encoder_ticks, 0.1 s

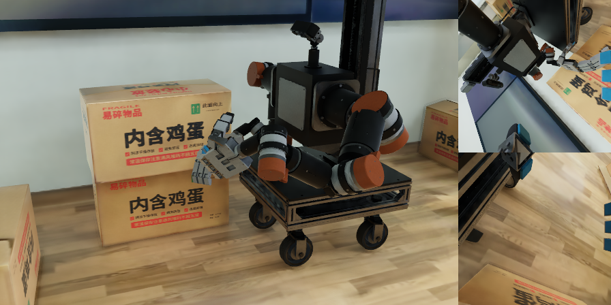R joints 100 -108 32 91 -45 -44 -129, 336 -47 370, -20 17 -97, -97 6 22, 142, tips -101 -33 150, -164 -201 127, -136 -220 124, -106 -238 122. L joints -143 -51 -81 69 -90 -95 118, 478 313 679, -65 -67 35, 1 -48 -88, 143, tips -104 35 147, -156 203 128, -126 220 127, -94 233 128. Camera 938 1619 1111, -32 -88 -34, -94 34 0
3181,819,2411,3087,1541,1553,579,142,-101,-33,150,-164,-201,127,-136,-220,124,-106,-238,122,417,1471,1130,2837,1029,962,3387,143,-104,35,147,-156,203,128,-126,220,127,-94,233,128

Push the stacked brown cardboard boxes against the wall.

3278,831,2359,3042,1557,1417,600,142,-101,-34,150,-164,-201,127,-135,-220,124,-106,-238,122,417,1471,1130,2837,1029,962,3387,144,-105,36,147,-155,202,129,-126,220,127,-94,233,127
